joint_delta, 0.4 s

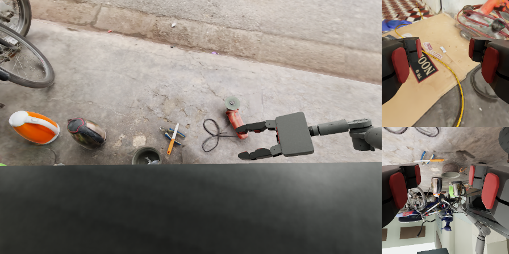R joints 132 -52 -22 25 1 76 33, 427 -248 253, 1 85 -53, -100 2 1, 106. L joints -77 -90 90 -57 -143 -90 31, -24 706 120, -57 62 -54, 75 66 -5, 106. Torso joints 175. Base. Camera 139 1 1092, 41 -1 -91, -1 -100 0

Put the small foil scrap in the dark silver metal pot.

L438509478658507559451500 B500500500
